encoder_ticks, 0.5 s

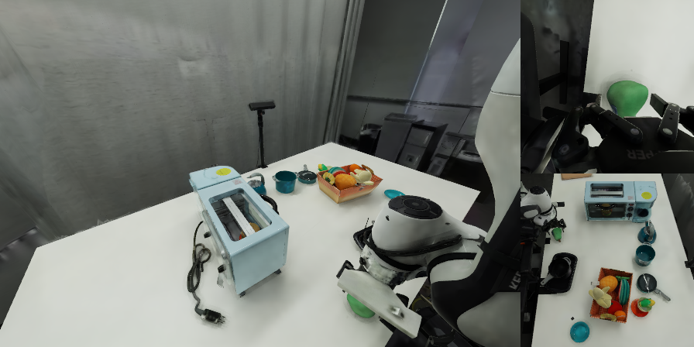R joints 34 32 1 -152 12 184 103, 319 207 30, 0 0 -100, 98 18 0, 89. Camera 284 561 587, 70 -50 -51, -59 -81 -2
2439,2416,2063,324,2188,4146,3219,89

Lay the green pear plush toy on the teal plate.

2450,2420,2057,326,2195,4148,3220,45
